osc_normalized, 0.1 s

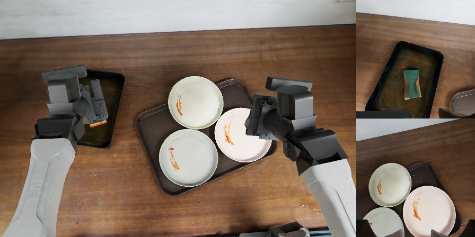R 296 -196 210, 65 8 -76, -9 -98 -18, 47. L 379 250 179, 67 8 -74, 13 -99 1, 74. Camera 50 33 926, 36 -4 -93, -7 -100 1

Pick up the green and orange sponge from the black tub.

[-0.068, 0.063, -0.082, 0.063, 0.080, -0.038, 0.11, 0.051, 0.010, -0.122, -0.002, 0.017, 0.020, -1.00]
